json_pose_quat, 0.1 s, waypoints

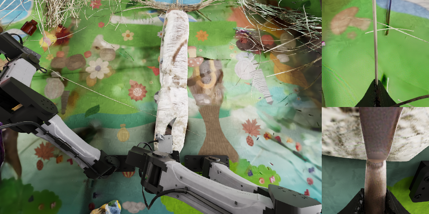R 26 -37 61, -12 -20 -97, 11 -98 18, 21. L 484 667 55, 34 75 -57, 91 -41 0, 1. Camera 145 1 635, 18 -1 -98, 0 -100 1
{"right": {"position": [0.026, -0.037, 0.061], "rotation": [0.096, 0.992, 0.049, -0.064], "gripper": 0.021}, "left": {"position": [0.484, 0.667, 0.055], "rotation": [0.254, -0.743, -0.481, -0.390], "gripper": 0.001}}

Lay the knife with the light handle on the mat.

{"right": {"position": [0.055, -0.049, 0.107], "rotation": [0.078, 0.995, 0.009, -0.065], "gripper": 0.000}, "left": {"position": [0.482, 0.664, 0.034], "rotation": [0.250, -0.747, -0.482, -0.383], "gripper": 0.000}}
